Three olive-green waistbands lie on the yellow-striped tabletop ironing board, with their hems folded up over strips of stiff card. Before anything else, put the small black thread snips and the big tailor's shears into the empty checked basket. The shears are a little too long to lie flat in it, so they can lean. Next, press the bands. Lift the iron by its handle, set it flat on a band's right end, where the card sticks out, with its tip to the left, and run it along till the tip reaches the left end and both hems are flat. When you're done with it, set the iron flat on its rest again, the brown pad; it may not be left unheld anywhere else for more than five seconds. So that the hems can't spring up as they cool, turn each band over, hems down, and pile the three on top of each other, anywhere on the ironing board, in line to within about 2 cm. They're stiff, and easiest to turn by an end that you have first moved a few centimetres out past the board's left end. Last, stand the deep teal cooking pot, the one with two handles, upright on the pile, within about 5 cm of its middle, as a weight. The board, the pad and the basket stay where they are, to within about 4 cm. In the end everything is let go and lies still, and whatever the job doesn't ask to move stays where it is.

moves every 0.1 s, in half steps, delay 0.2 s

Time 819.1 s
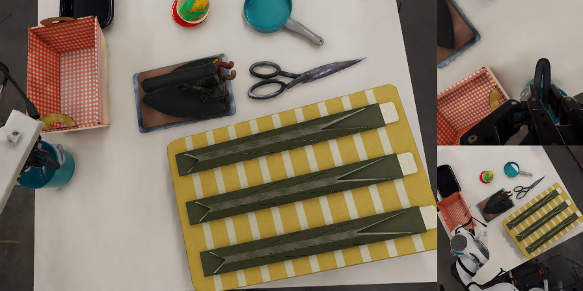C576 R396638273498600502456501410019e436531166

R473528599499510498490
R471538604499510498490
R471544609500512500490
R476536586500508500490
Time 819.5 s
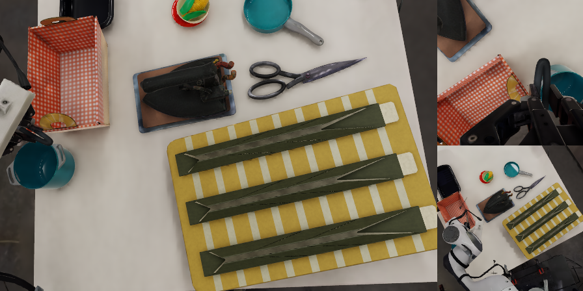C576 R393638284499600501451501413019e433535175

R477542584498508501490
R477548582498508501490
R474556590499510503490
R478548575501506502490
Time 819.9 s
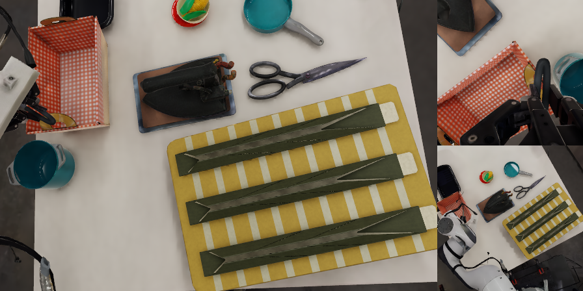C576 R390643295500600501447501415019e429541186

R476556576499506503490
R474560577499508503490
R471566584500510504490
R476554571500508504490
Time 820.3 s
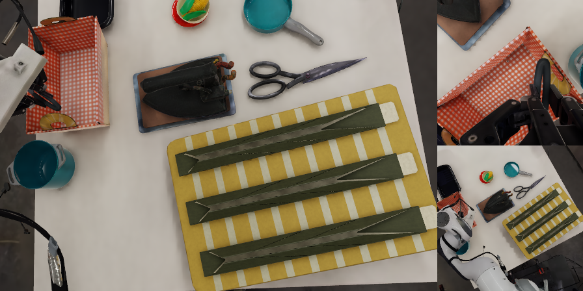C576 R388650303501600501444501417019e425549194

R478566566500506504490
R478574560500506504490
R476584560500506504490
R480568550500506504490
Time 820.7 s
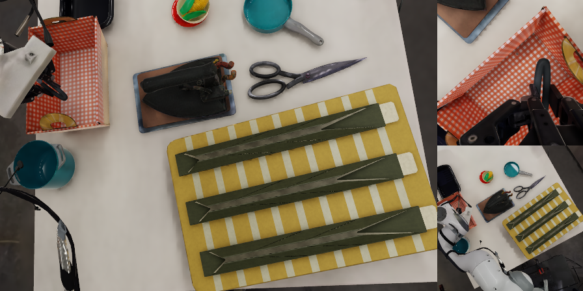C576 R386658311501600501441502420019e423558202

R483576540501504506490
R488582532502502506490
R488588527503502507490
R489576524503502507490
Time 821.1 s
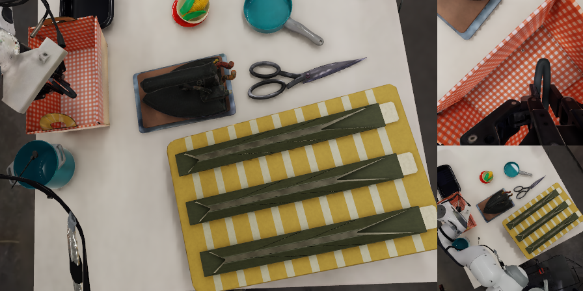C576 R384669315502600499439501421019e421566208

R489570524503502507490
R489562524506502508490
R489554524506500508490
R488550523506500508490
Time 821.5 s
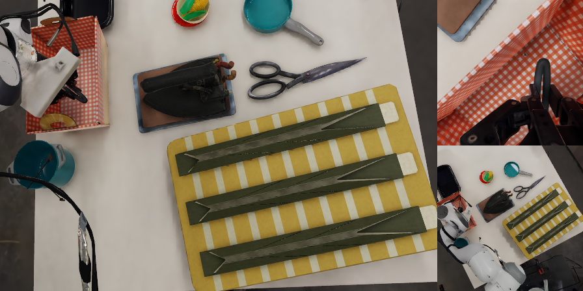C576 R384680316503600499439501421019e419571210

R489542520504500509490
R489536520504502509490
R487532521504502509490
R487530521504502509490
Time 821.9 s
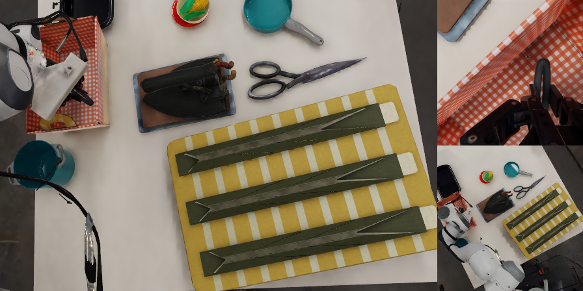C576 R384686316503600499439501421019e419574212

R487530521504500509490
R486530519504500509490
R486524519504500509490
R486518519504500509490
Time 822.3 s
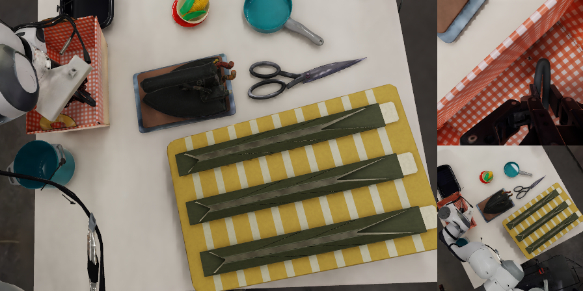C576 R384689316503600499439501421019e419576212

R486514519504502509490
R486510519504502509490
R488510518504502509490
R487510516504502509490
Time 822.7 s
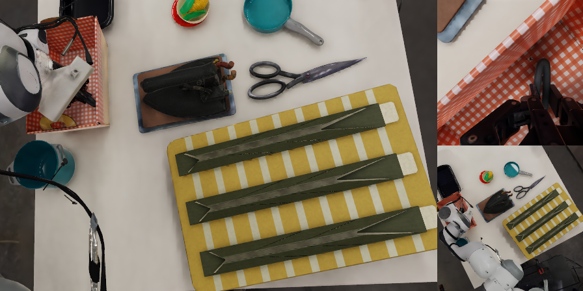C576 R384690316503600499439501421019e419577213

R490512513503500507490
R493508509
R495504504
R496500502
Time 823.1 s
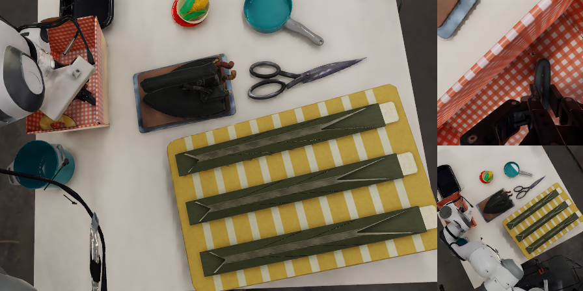C576 R383691318500600501438501422019e419578213

hold
hold
hold
hold
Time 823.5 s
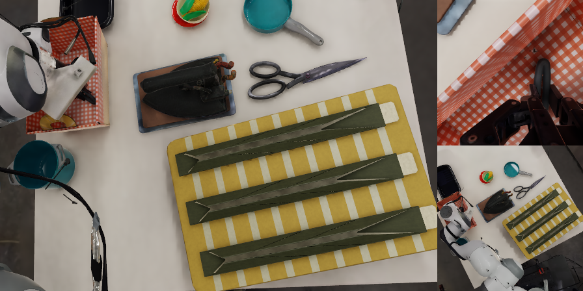C576 R383692319499600501438500421019e419579214

hold
R501500497500500500521
R501500497500500500522
R501500497500500500521
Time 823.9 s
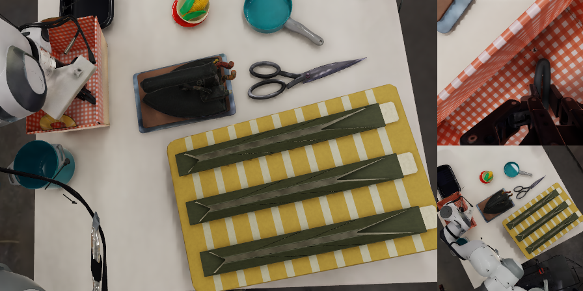C576 R382692319499600501439500421019e419579214

R501500497500500500512
hold
hold
hold
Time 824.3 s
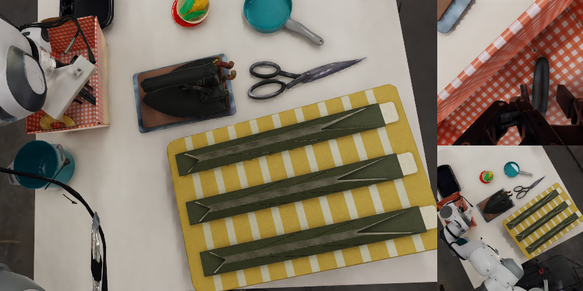C576 R382692319499600501439500421040e419579214

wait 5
R503462497
R503424497
R503376497
R506344489
R531336482495496498500
R558342479494494496500
